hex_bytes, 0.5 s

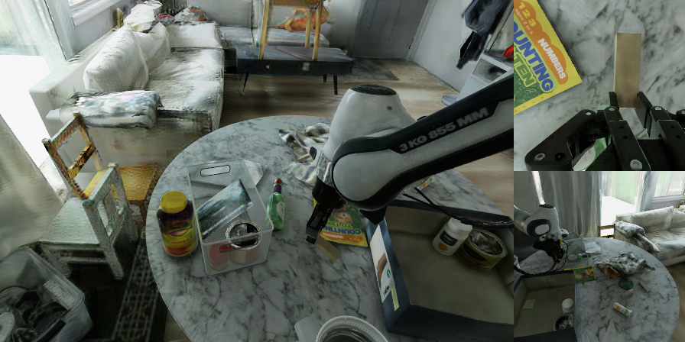R 163 510 407, -8 100 -5, -52 -9 -85, 25. Camera 587, 4 63 77, 100 -6 0

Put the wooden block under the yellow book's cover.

69372F82281A718535FF5
